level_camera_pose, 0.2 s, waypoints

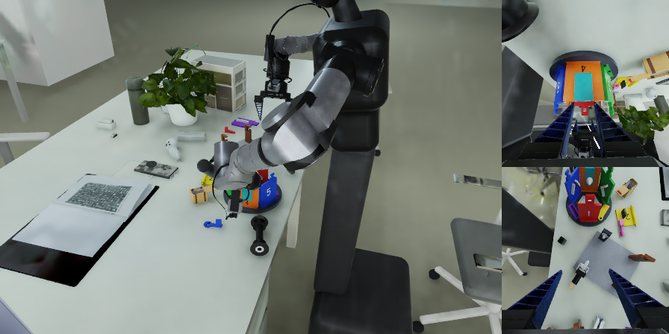R 84 657 1374, -11 86 -49, -98 -1 21, 92. L -14 726 1031, 17 72 68, -97 -1 25, 40. Camera 834, 0 54 84, 100 0 0
R521664594489586451402499521092 L496681508517572568403499525040

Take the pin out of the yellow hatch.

R521664593489587451402499520093 L496678506516572567403499525040
